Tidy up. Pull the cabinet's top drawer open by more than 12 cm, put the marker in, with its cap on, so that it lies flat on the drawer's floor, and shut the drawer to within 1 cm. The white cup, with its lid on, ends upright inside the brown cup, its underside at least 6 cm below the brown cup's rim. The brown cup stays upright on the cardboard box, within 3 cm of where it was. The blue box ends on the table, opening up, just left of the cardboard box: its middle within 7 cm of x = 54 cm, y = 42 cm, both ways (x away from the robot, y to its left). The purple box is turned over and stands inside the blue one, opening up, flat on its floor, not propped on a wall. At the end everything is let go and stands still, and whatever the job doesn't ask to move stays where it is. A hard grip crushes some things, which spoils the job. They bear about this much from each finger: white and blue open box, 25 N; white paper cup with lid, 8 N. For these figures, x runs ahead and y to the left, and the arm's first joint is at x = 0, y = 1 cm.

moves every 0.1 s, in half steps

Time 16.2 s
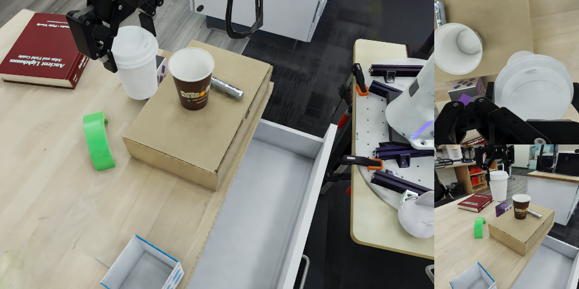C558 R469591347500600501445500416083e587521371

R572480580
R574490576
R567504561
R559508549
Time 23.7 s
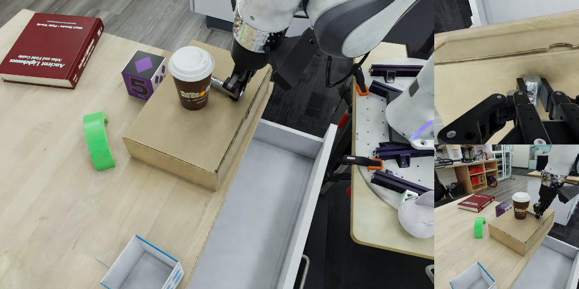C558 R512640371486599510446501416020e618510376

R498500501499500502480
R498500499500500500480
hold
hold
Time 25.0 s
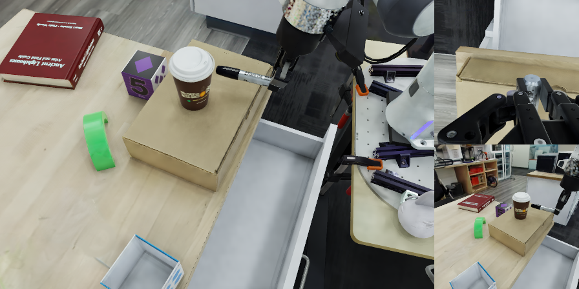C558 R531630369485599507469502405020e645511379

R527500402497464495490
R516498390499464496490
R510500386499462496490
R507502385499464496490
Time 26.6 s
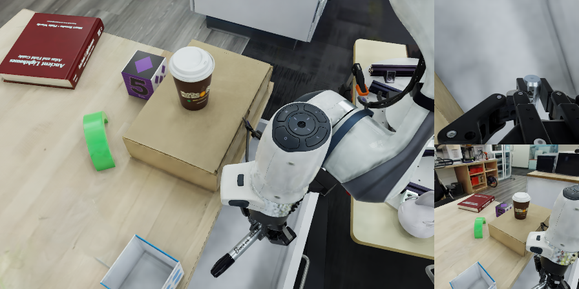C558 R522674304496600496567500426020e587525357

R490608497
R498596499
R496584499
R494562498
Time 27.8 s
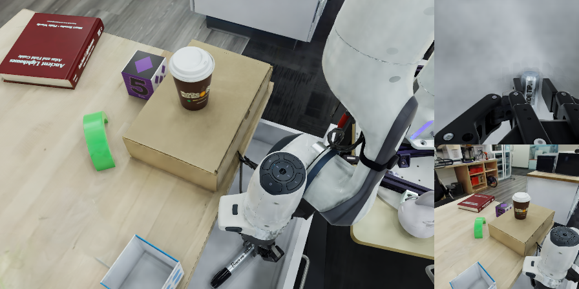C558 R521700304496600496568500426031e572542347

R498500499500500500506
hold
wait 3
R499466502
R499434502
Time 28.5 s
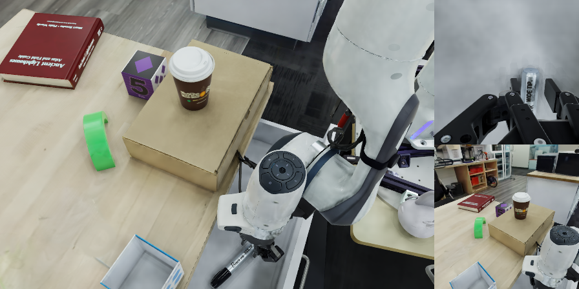C558 R521697304495600496568500426034e574539348

R508398500501500502500
R520390497503500505500
R538396490507500510500
R549400489511502514500
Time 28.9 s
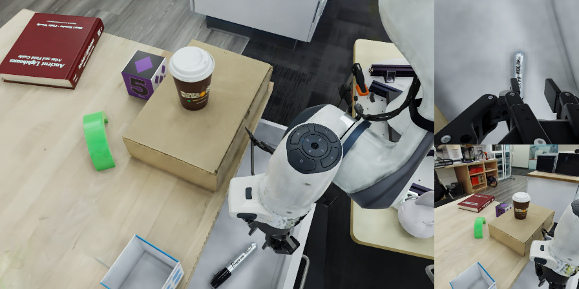C558 R523677303491600498568504427034e586526353

R560434486510502515500
R564464489509502513500
R564486489509500513500
R536488492504500509500
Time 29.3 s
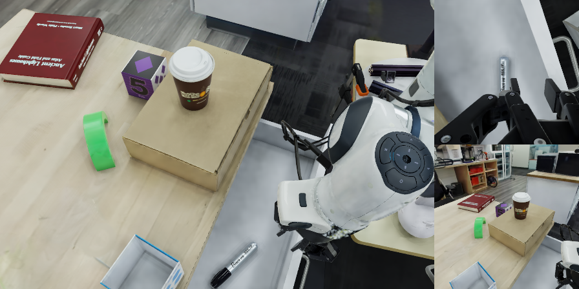C558 R538667299481598505567517427034e601519354

R540490491504502509500
R549500489505502510500
R575502480509500513500
R547496489506500508500
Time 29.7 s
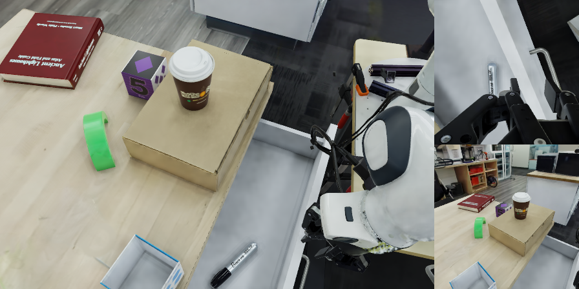C558 R548667296475596509565524428034e606517353

R535506494504502509500
R547518489505502512500
R570526481508500515500
R539542488509500513500
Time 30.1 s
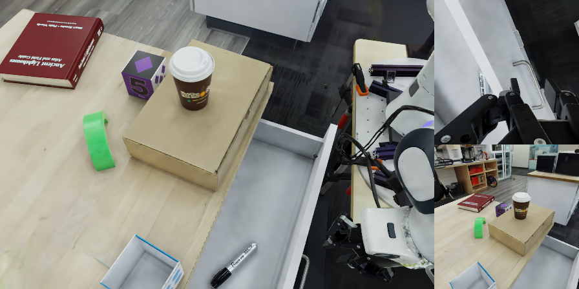C558 R559670293466593514562533429034e608518349

R500560500507502512500
R487572502505502510500
R483554501
R476536505
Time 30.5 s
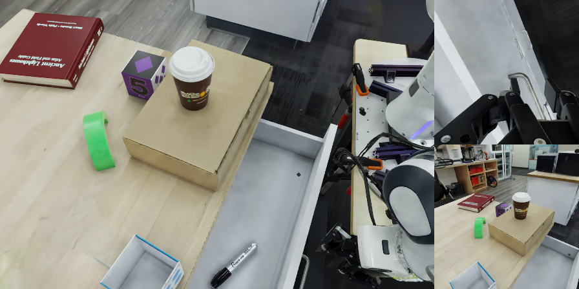C558 R557683294461590518560540430034e604525338

R471518512
R479510508
R482500503
R479500506
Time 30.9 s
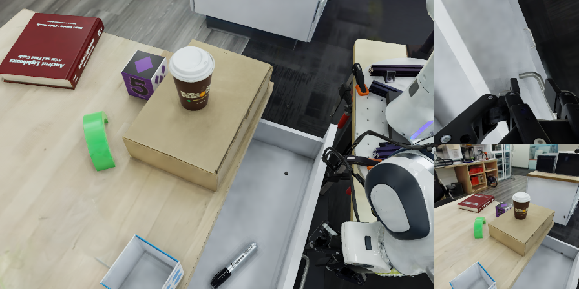C558 R552684296461590517560539430034e601527337

R459504519502500507500
R435504529505500512500
R445504525505500510500
R447504524504500509500
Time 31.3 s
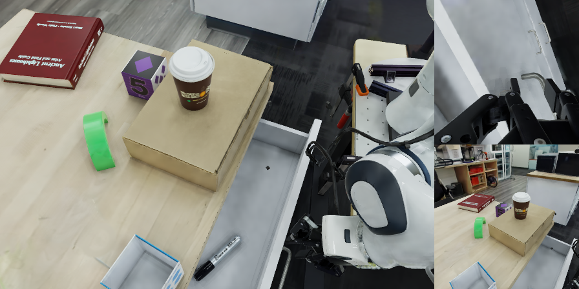C558 R542685301456587520557545431034e598529336

R448502520503498511500
R439502524505500512500
R431502528505500512500
R429502529507500512500
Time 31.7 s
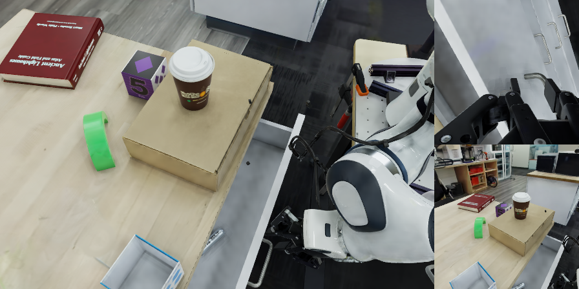C558 R530686306449583522554551433034e596531335

R436502527504500514500
R436502527505500512500
R439502524504500509500
R444502521502500507500
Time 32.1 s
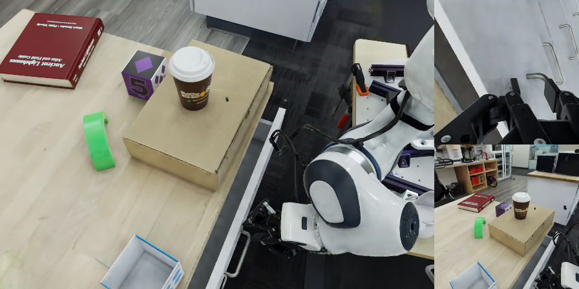C558 R518686311443578525550557435034e592534333

R458500517502500507500
R469500512
R476500510
R476500510
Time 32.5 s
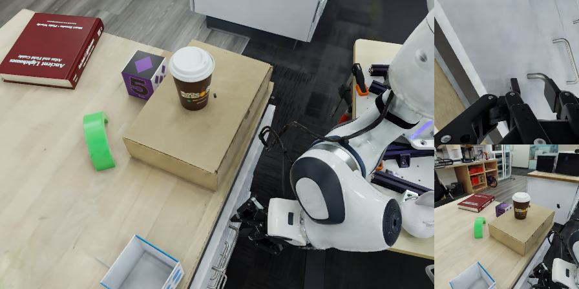C558 R513686313441577526548559435034e590536333

R476500510
R481500507
R486500506
R486500506
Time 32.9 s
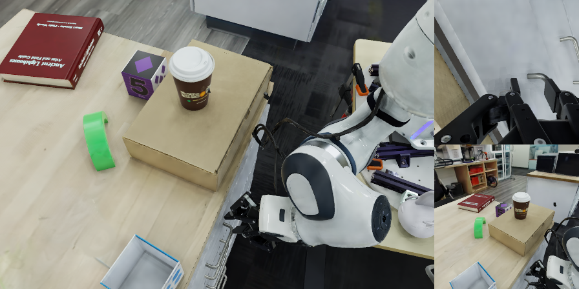C558 R509686315441577526548559435034e588536333

R483500508
R484500506
R491500504
R495500503
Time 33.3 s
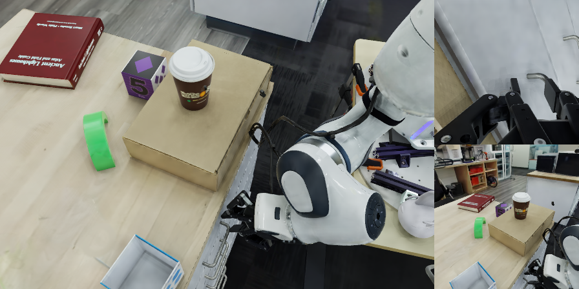C558 R507686315441577525548559435034e588536334

R495498503
R495498503
R495498503
R495498503
R495498503
R495498503
R495498503
R495498503
R495498503
R495498503
R495498503
R514476494
R534452485
R547416474495504494500
R552404473493508490500
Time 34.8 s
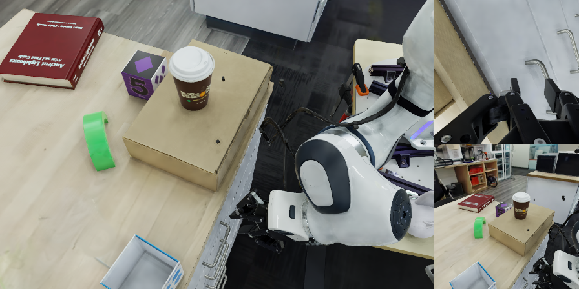C558 R512677312442577525548557434034e593530338

R533396479492510485522
R531400480492512485522
R528402477491512483518
R530402477491512483509
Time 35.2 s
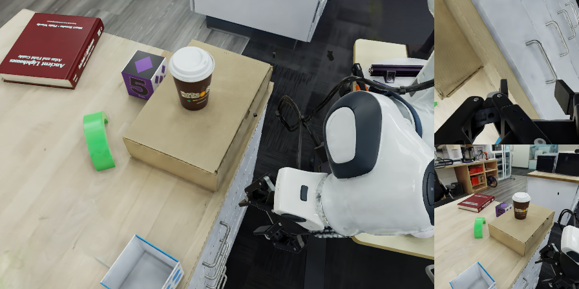C558 R517653306453585523547546425056e604517355

R520400475489512482500
R513400470489514482500
R492406462487514480500
R479412458486516477500
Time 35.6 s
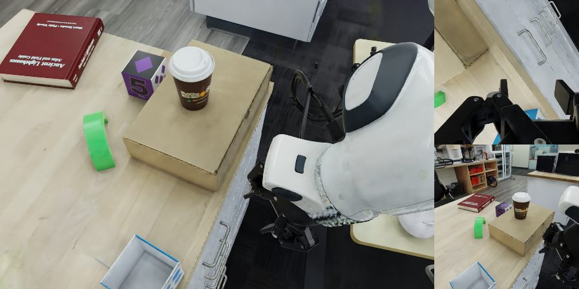C558 R516631300466592519543533416056e610514362

R451430452484516477500
R436444450486516477500
R418470447486514477500
R411482449487514480500
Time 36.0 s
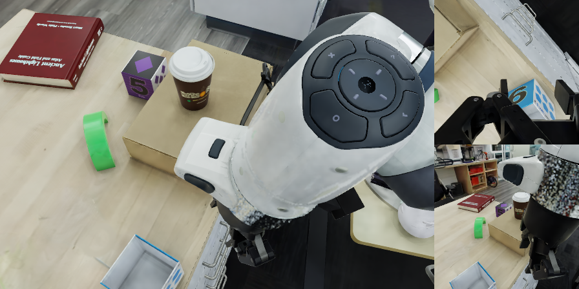C558 R501621291483598512536517408056e601518355

R407496454487512481500
R407502456489510482500
R410510457490510485500
R414512458490510485500
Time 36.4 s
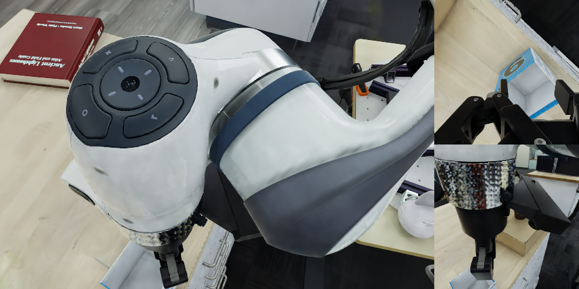C558 R481622283494600505529506404056e585532345

R432520461491508487500
R444526469493506490500
R471530479495502494500
R490530485
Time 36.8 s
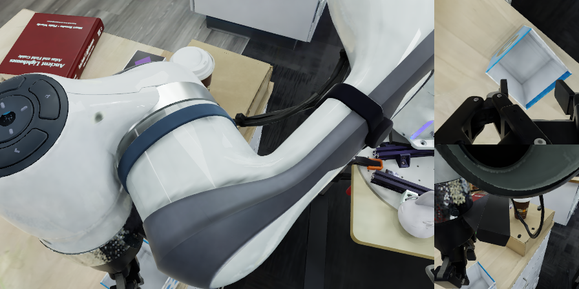C558 R471628279500600501525501403056e573545340

R500516492
R502504492
R504498495
R506498495
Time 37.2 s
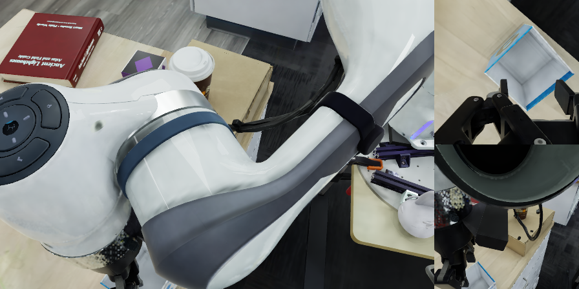C558 R470630279500600501526501403056e573546340

R506500493
R505500497
hold
hold
